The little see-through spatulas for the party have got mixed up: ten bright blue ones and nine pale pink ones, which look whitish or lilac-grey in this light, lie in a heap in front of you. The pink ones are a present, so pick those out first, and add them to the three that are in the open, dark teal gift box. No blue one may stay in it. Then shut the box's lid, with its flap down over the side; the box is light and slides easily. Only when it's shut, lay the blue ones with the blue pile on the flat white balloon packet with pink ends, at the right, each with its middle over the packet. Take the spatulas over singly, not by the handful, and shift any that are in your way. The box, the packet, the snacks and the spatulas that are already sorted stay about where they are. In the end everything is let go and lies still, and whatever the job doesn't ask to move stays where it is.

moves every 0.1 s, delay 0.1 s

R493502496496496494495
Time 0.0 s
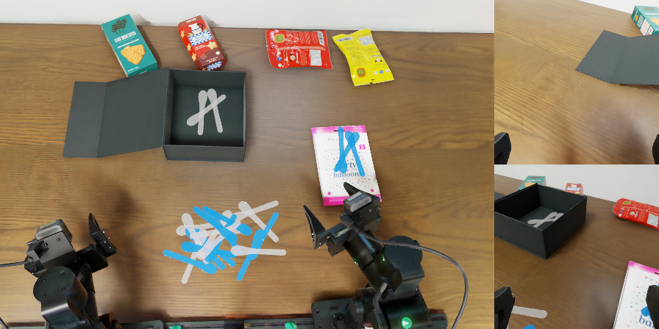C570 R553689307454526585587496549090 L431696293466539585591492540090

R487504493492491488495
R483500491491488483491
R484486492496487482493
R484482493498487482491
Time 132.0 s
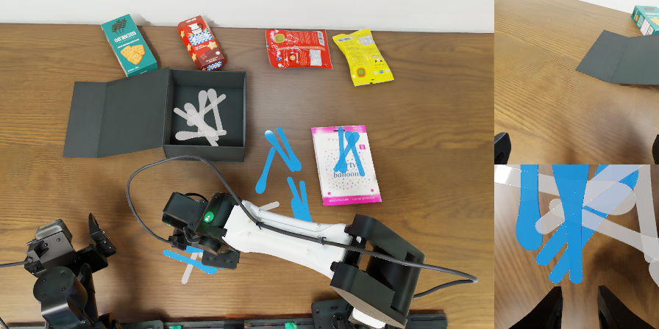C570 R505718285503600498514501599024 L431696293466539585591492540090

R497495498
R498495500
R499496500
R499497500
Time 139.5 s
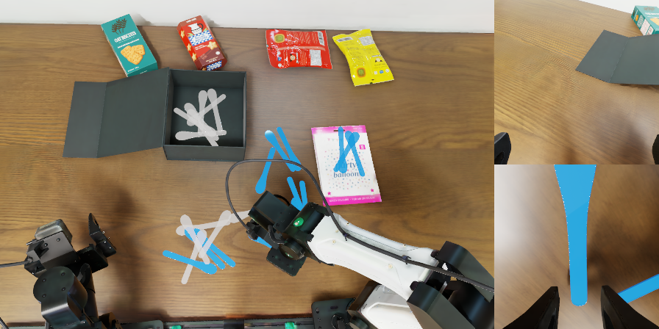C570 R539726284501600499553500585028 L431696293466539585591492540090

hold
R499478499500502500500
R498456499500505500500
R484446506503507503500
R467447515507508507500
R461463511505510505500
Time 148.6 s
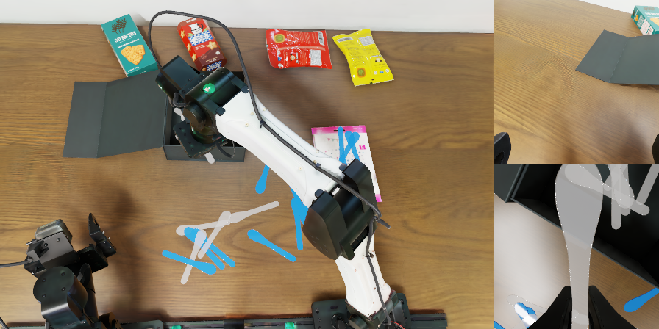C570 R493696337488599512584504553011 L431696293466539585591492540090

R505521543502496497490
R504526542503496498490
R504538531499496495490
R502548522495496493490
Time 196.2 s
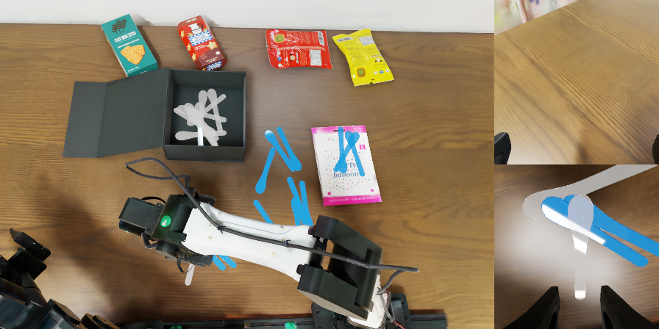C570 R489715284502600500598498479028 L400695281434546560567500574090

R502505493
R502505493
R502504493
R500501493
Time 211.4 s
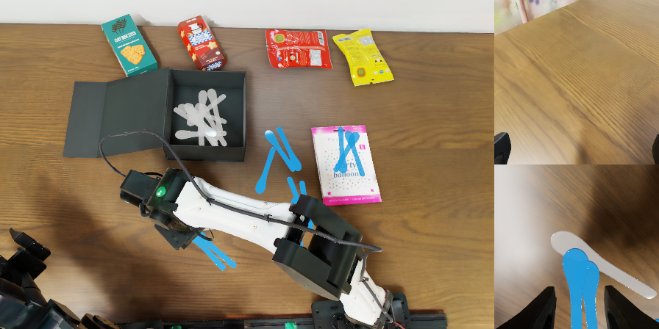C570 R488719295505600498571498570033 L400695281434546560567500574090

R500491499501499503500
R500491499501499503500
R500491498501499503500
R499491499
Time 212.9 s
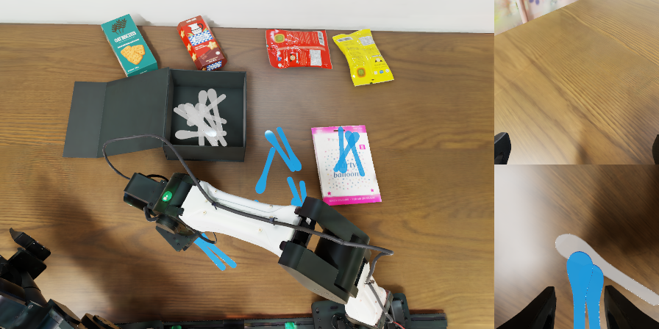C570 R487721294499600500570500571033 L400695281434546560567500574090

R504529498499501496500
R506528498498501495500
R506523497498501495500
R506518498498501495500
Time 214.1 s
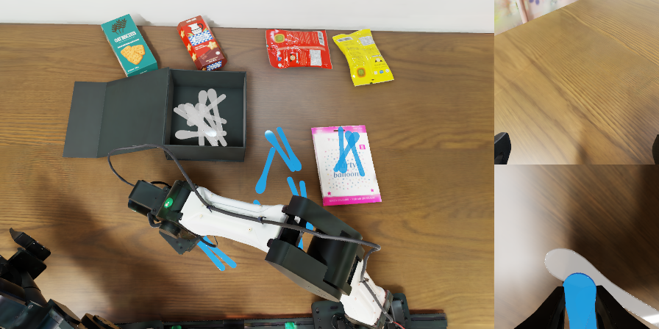C570 R488728295501600501570498571020 L400695281434546560567500574090

R500496498498501499481
R498485498
R496471499
R491458503
R486448506502500505490
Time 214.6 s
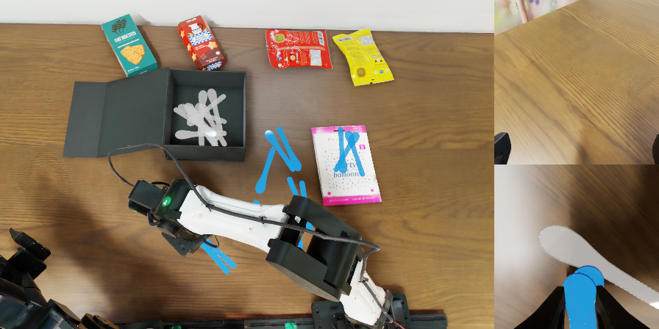C570 R490725293506600497570497571020 L400695281434546560567500574090

R486442507503500506490
R486452507504500508490
R486463507505500509490
R489472506504500508490
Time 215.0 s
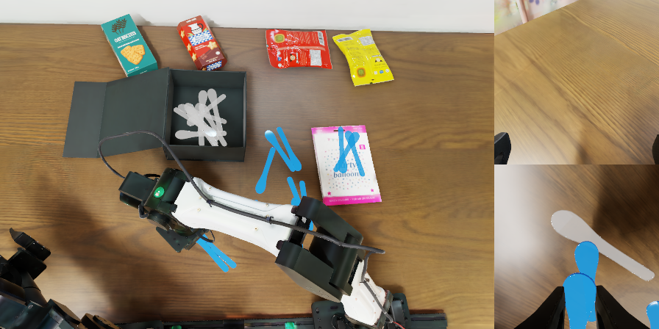C570 R489716293508600496570497571020 L400695281434546560567500574090

R490475506504500507490
R490475506504500507490
R490475506504500507490
R492478505504500506490
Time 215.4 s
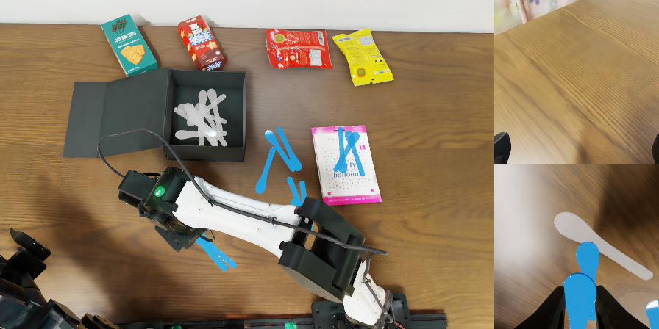C570 R488714293506600497571498571020 L400695281434546560567500574090

R495485503503500503490
R499495502
hold
R501502500
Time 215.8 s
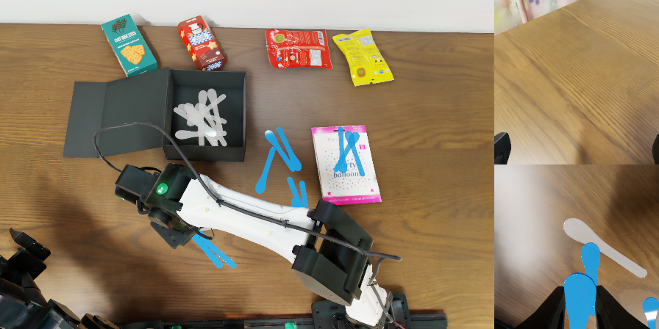C570 R486709294501600499571500571020 L400695281434546560567500574090

R501502500
R501502500
R501502501
R501502501
R501502501
R501502501
R501502501
hold
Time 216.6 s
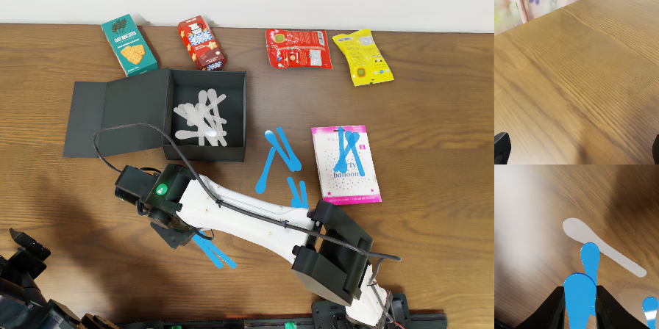C570 R486709294501600500571499571020 L400695281434546560567500574090

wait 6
R511503508499504500490
R522504516499508500490
R533506521499511499490
R538503525500513500490
R537499525500513502490
R537497524501513502490
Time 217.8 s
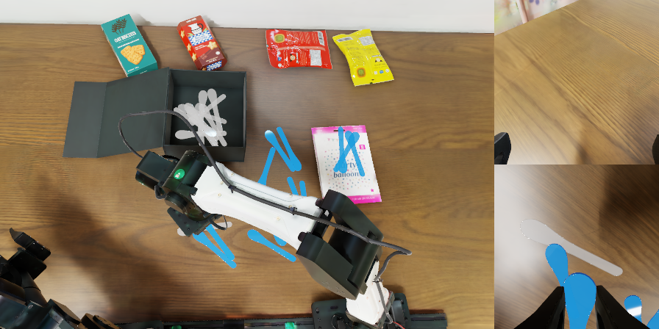C570 R495712301504600498578498563020 L400695281434546560567500574090

R537499524500513502490
R537501523500513501490
R537501523500513501490
R537501522500512501490
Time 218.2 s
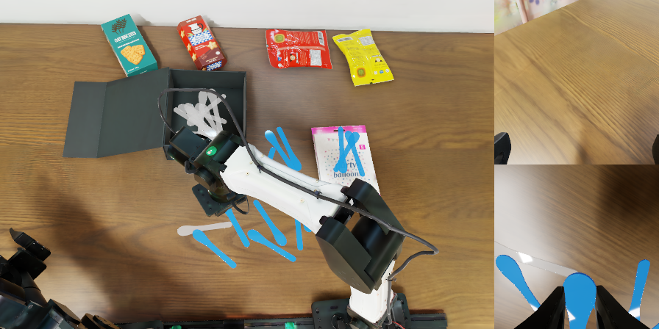C570 R506713309503600498586498551020 L400695281434546560567500574090

R537501522501512502490
R537501522501512502490
R537501521500511501490
R536501521500511501490
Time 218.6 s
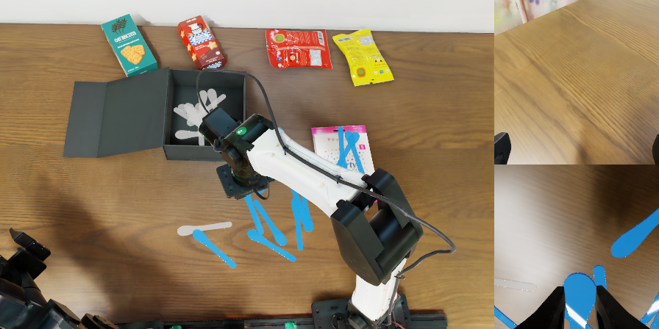C570 R517714318502600498593499538020 L400695281434546560567500574090

R536503520501511501490
R536504520501511501490
R526502511500507501490
R522506509500506501490
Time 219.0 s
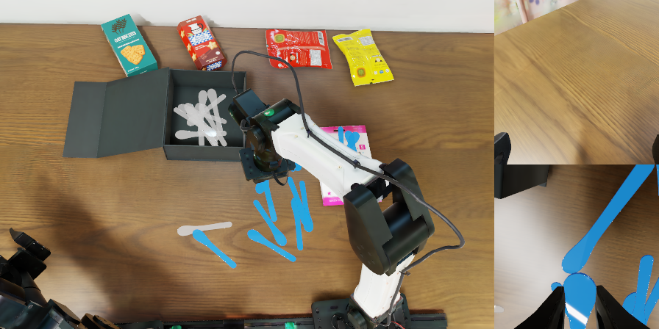C570 R527716326502600498597499525020 L400695281434546560567500574090

R520511508500506500490
R522514508499507500490
R518512503498505500490
R513516498498504499490
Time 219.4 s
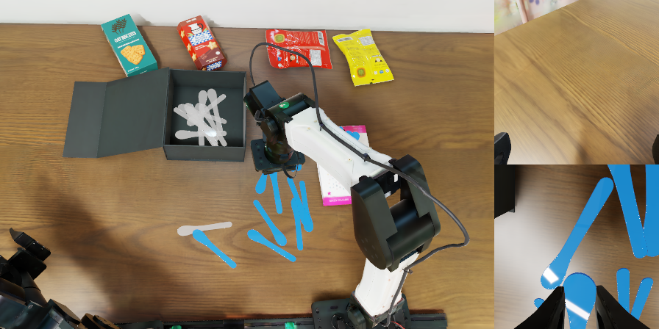C570 R532716330500600501598500518020 L400695281434546560567500574090

R510520495497503499490
R510522494497503499490
R510522494496504498490
R511520494496504498490
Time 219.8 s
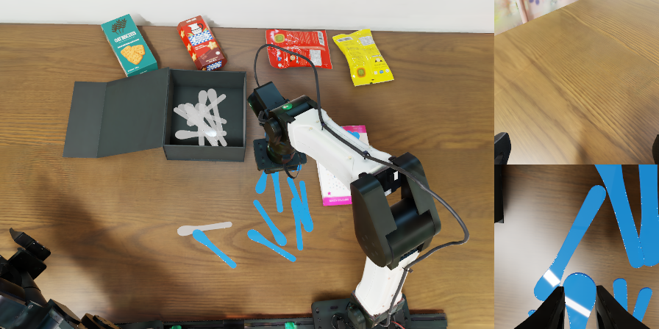C570 R533719331499600502599500516020 L400695281434546560567500574090

R510519495496504499490
R510517495497503499490
R509516494497503499490
R509516493496502499490
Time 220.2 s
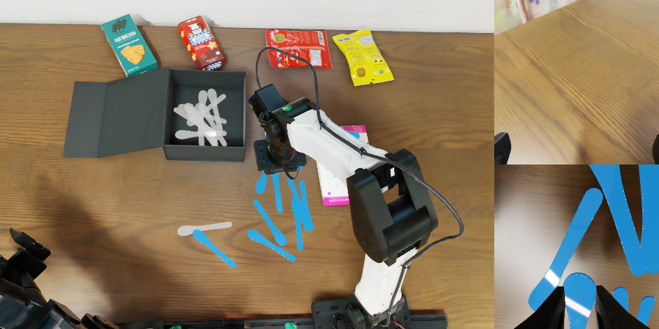C570 R533722332500600501599500515020 L400695281434546560567500574090

R509514493496502499514
R509513493496502499514
R508512493497502499511
R507511493497502499500
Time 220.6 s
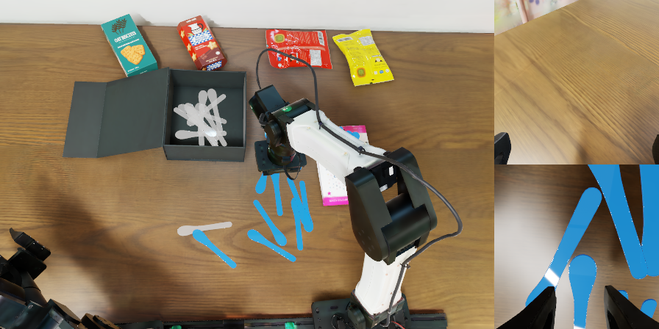C570 R533723332500600501599500514032 L400695281434546560567500574090

R508511493497502499500
R506508494497502499500
R503505497
R501502498
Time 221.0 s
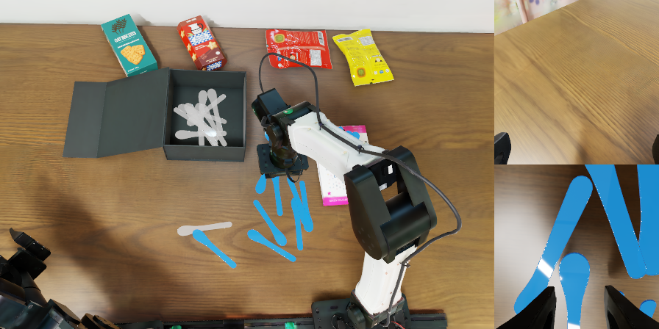C570 R535725330501600499599499513033 L400695281434546560567500574090

hold
hold
hold
hold
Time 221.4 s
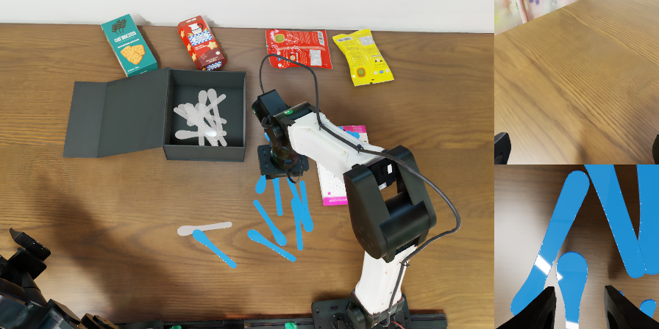C570 R536726330501600498599499512033 L400695281434546560567500574090

R498477500500496500500
R498455499500492500500
R490445500503489502500
R479441505509486505500
R472451496509484505500
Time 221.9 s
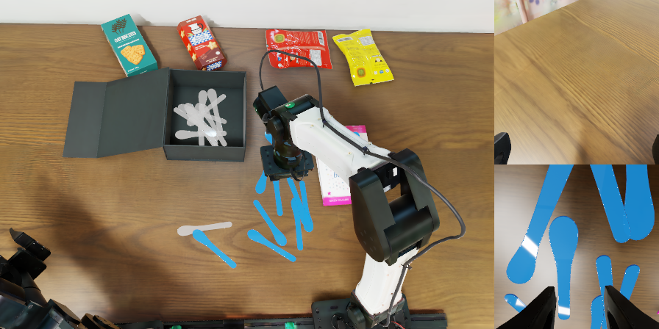C570 R537718326505600492599497517033 L400695281434546560567500574090

R466464485507481505500
R465475479505481504500
R466480476504482503500
R468484472503483503500
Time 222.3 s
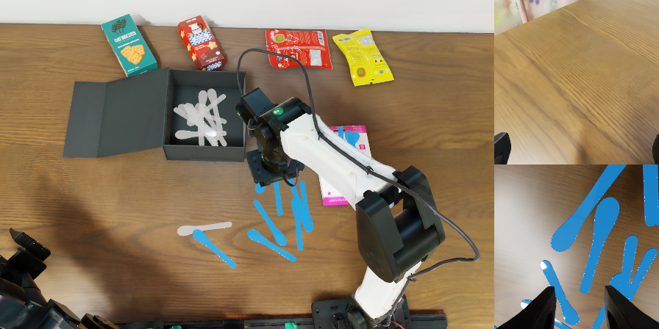C570 R528711321503600496595498532033 L400695281434546560567500574090

R469487470503483502500
R471489468502484502500
R471490468502484502500
R471490468502484502500
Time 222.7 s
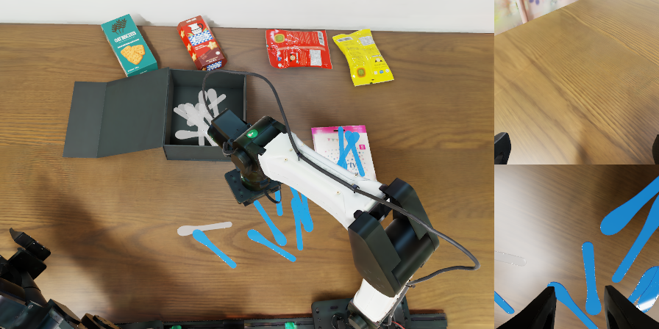C570 R519710312503600497588498547033 L400695281434546560567500574090

R471490467502484503500
R471490467502485503495
R472490467502485503495
R471490468502485503500
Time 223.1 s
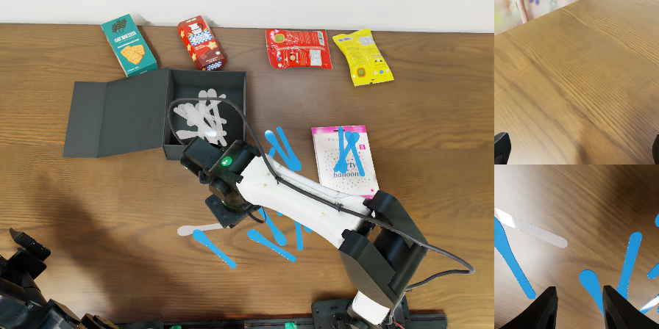C570 R510711302504600497579498561029 L400695281434546560567500574090

R470491469502484503500
R477491480502489503500
R477494483502490503500
R476497485501491503500
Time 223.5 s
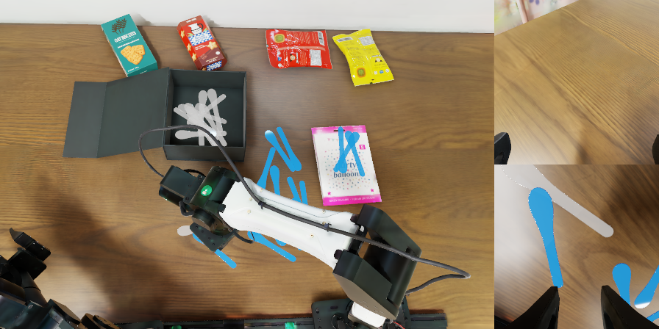C570 R504711292505600498570498571028 L400695281434546560567500574090

R475499484501490503500
R482502489501493503500
R488503494502496504500
R494504496501497503500
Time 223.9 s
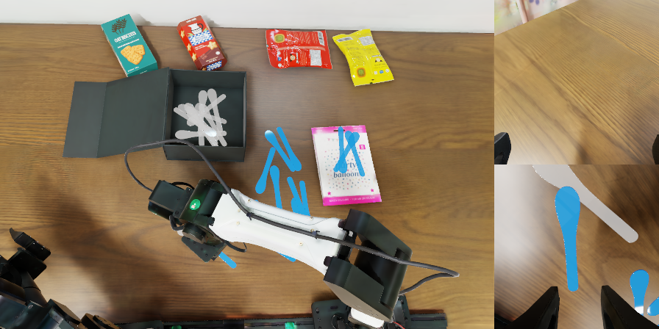C570 R500713289503600499566499575028 L400695281434546560567500574090

R500507493500497500500
R501506493500497500500
R500506493500497501500
R501506493500497500500
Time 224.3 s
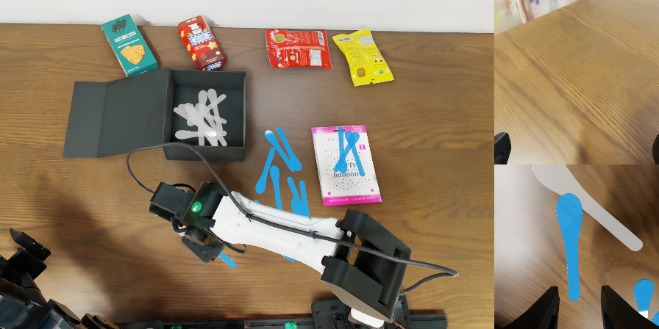C570 R500715289502600499566499575028 L400695281434546560567500574090

R501505493500497500500
R500502494500497501500
R499500494500497501500
R498498494500497501500
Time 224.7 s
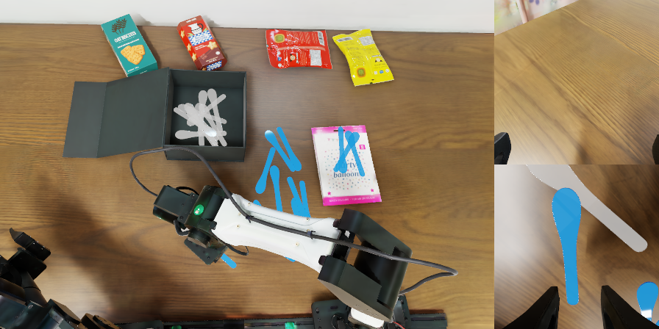C570 R501718288503600499566499575028 L400695281434546560567500574090

R496496495501497501500
R496496495501497501500
R496496495501497501500
R497496497
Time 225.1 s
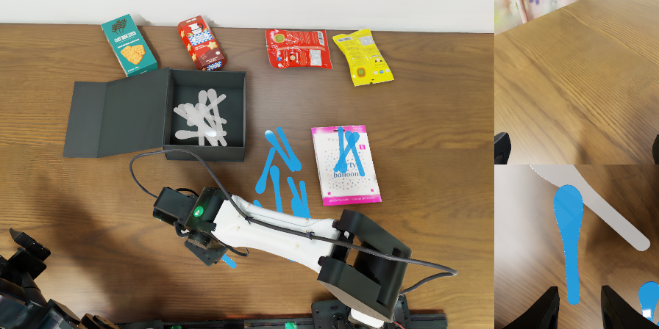C570 R501718287503600499565499576028 L400695281434546560567500574090

R498496499
R498496500
R498496500
R499496500
R499496500
R499497500
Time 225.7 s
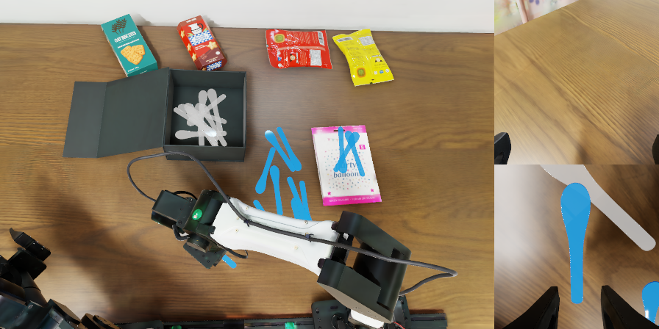C570 R501718287503600499564499577028 L400695281434546560567500574090

R499498500
hold
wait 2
R500512500
R500526499
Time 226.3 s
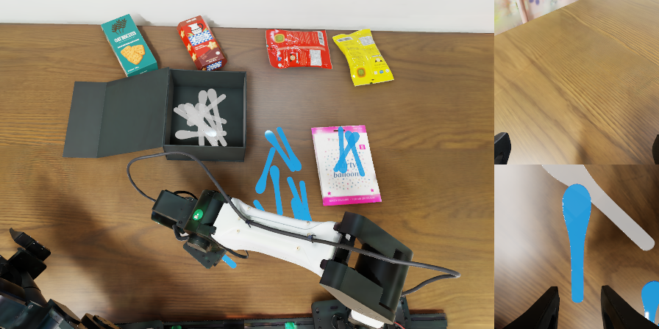C570 R500717287502600500564499577028 L400695281434546560567500574090

R503534498
R508537496498500496500
R509534496497500495500
R510529496497500494500
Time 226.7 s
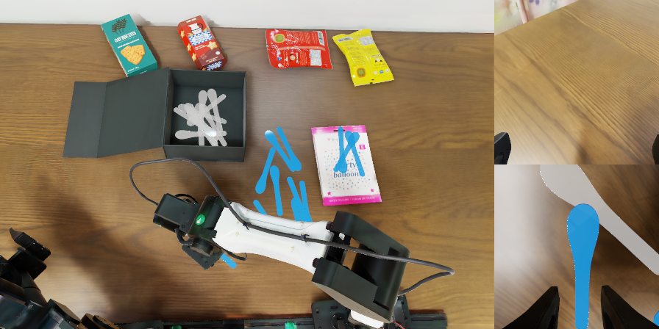C570 R498723287497600502563501577028 L400695281434546560567500574090

R508522497497500495500
R507517497498501496500
R508516497498501496500
R508515497498501495500
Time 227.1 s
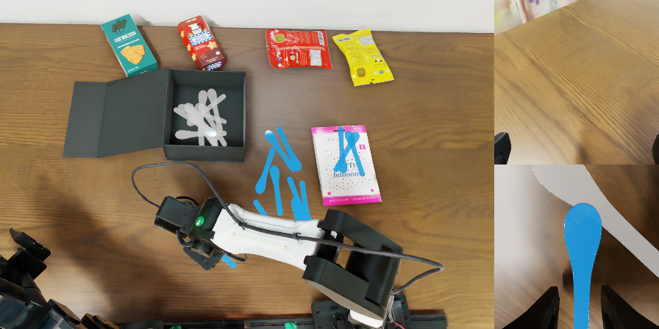C570 R499726287498600501563500578028 L400695281434546560567500574090

R507514498498501495500
R507514498498501496500
R505511498498501497472
R504507499499501498472
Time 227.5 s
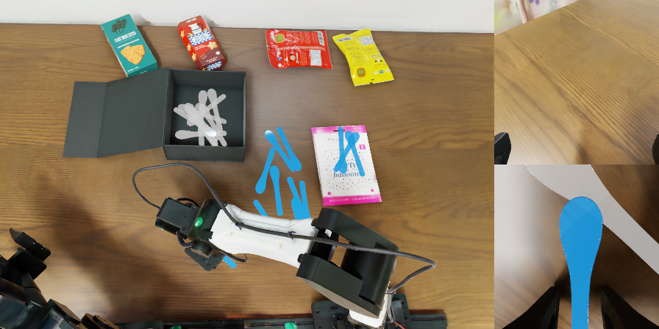C570 R500729287500600500563500578019 L400695281434546560567500574090

R504506499499501498491
R504506499499501498491
R502495500499500498491
R501483501
R499469502
R491455505
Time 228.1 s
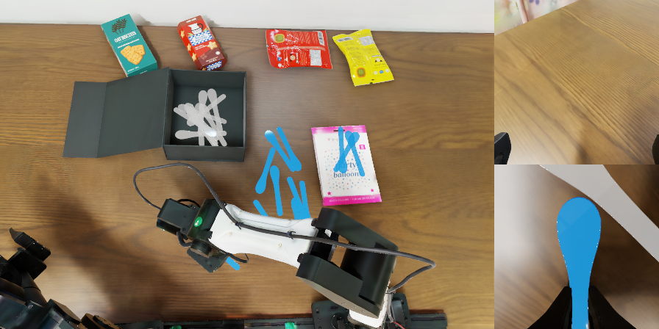C570 R503728285505600497563499578011 L400695281434546560567500574090

R484444508503501507491
R482437509504501509491
R482449509505500510491
R484465508504500509491
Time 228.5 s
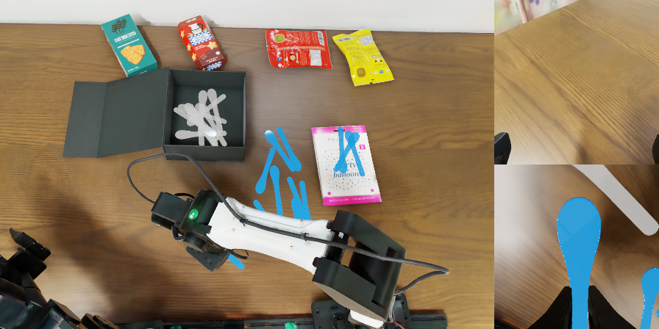C570 R503717285508600496563498578011 L400695281434546560567500574090

R489478506503500507491
R490481505503500506491
R490481505503501506491
R490481505503501506491
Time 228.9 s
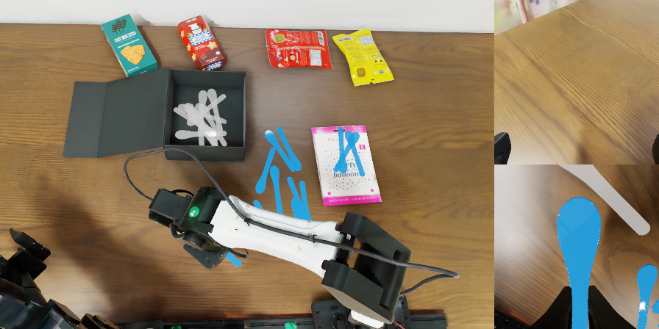C570 R502714286507600497563498578011 L400695281434546560567500574090

R491483505503500506491
R494488503502500504491
R498494502
hold
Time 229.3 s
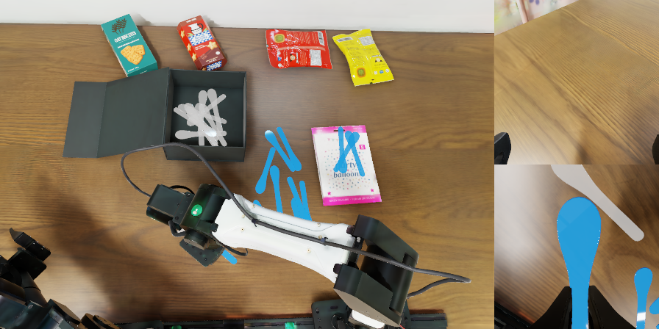C570 R499710287501600499563500577011 L400695281434546560567500574090

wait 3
R512503507500503500491
R523505513500506500491
R536508516500509499491
R542513517499510498491
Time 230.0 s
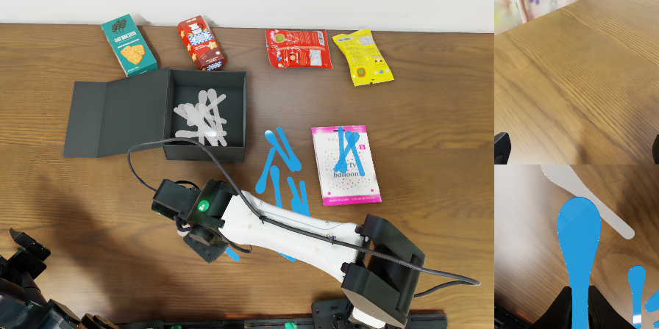C570 R502709289500600500566500575011 L400695281434546560567500574090

R543515516499509497491
R543516515498508497491
R543515515498507497491
R543515514498507498491
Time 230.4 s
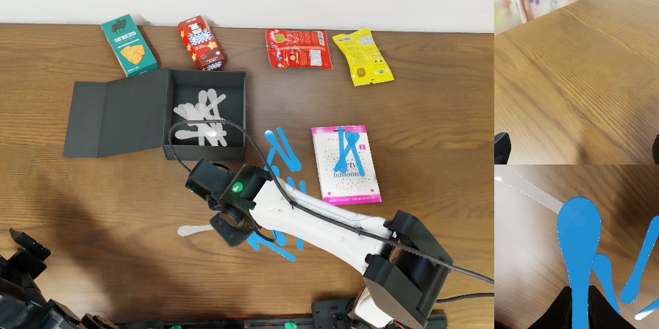C570 R514710296500600500575500566011 L400695281434546560567500574090

R542516513499507498491
R542517512498507498491
R530515506498504497491
R526519504498504497491
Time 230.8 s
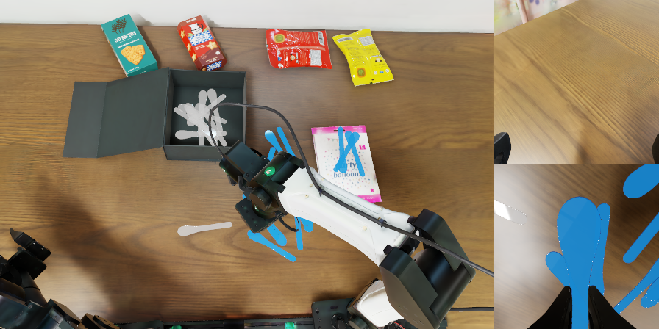C570 R525713302499600500582501557011 L400695281434546560567500574090

R523522502498504498491
R526523502497505497491
R521518498497503497491
R515519496497501497491
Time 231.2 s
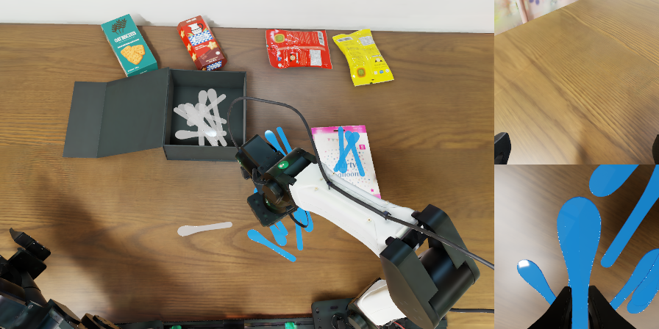C570 R530716305499600501585501552011 L400695281434546560567500574090

R512522494497501497491
R512523494497501497491
R513524492496501496491
R514524492495502496491
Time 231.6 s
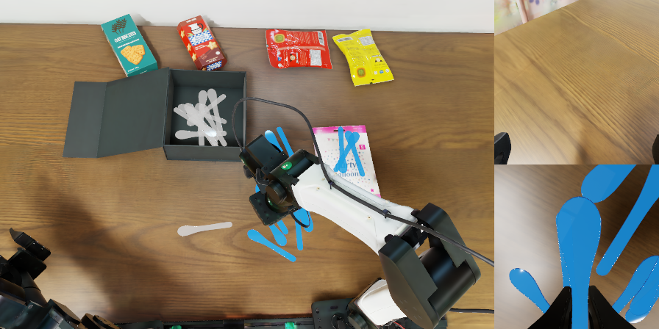C570 R531718307497600503586501552011 L400695281434546560567500574090

R514525491495502495491
R514523491495501495491
R513522490495501495491
R512521491495501496491
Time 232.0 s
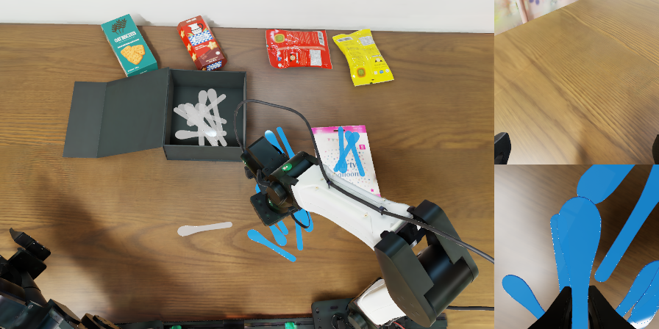C570 R531721307497600503586501551011 L400695281434546560567500574090

R513521491495501496519
R513519490495501495519
R512518490495501495513
R512517490495501495500
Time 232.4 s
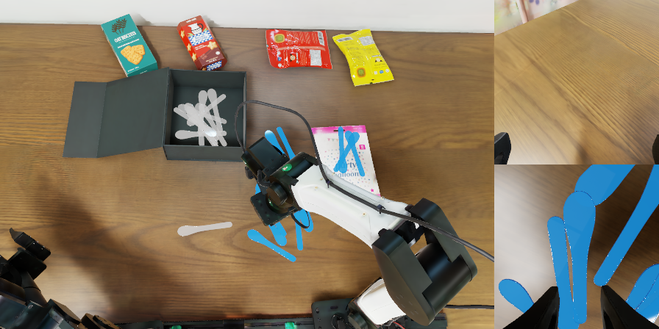C570 R531722307497600503586501551028 L400695281434546560567500574090

R512517490495501495500
R512516490495500496500
R510513492496500496500
R506507496
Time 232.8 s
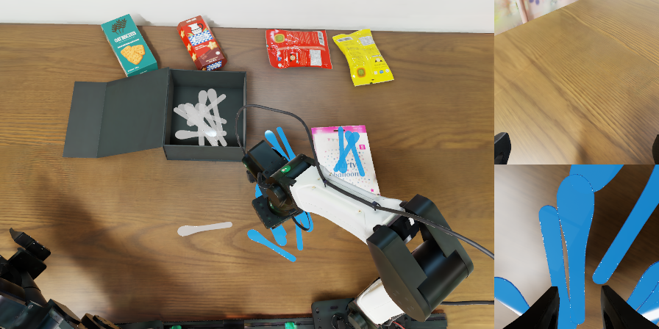C570 R533725305500600499587500550028 L400695281434546560567500574090

R502503499
hold
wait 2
R499477500500492500500
R498454500500485500500
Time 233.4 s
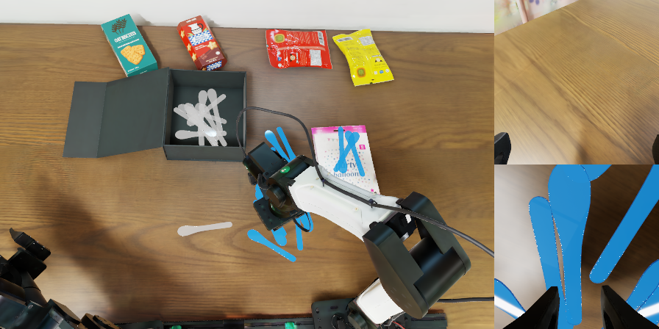C570 R535726304502600497586499551028 L400695281434546560567500574090

R486445505503479503500
R471444515508477508500
R467459510506474507500
R464471503504472505500
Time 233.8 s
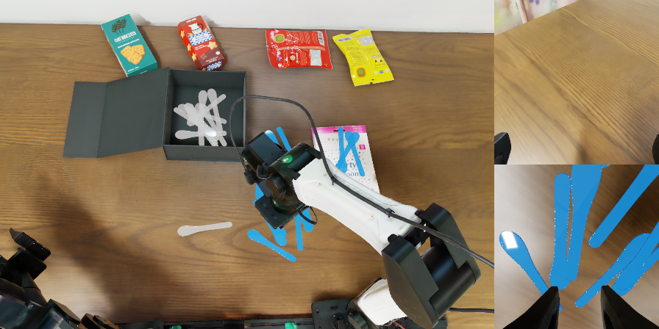C570 R534714303504600495576500565028 L400695281434546560567500574090

R460480501503471504500
R457487499502471503500
R456492497501472502500
R456492496501472503500
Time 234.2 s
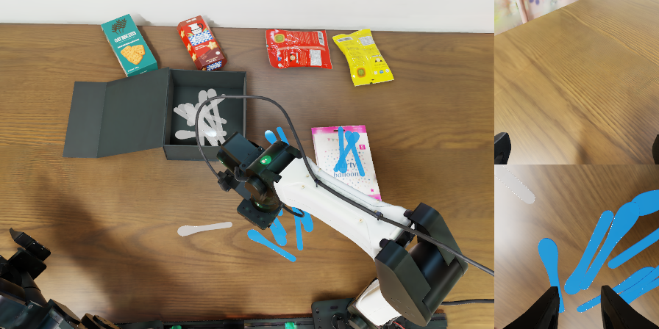C570 R523710303503600497555501584028 L400695281434546560567500574090

R455491497501472503500
R455491496501472503500
R454492495501471503500
R454492494501471503500
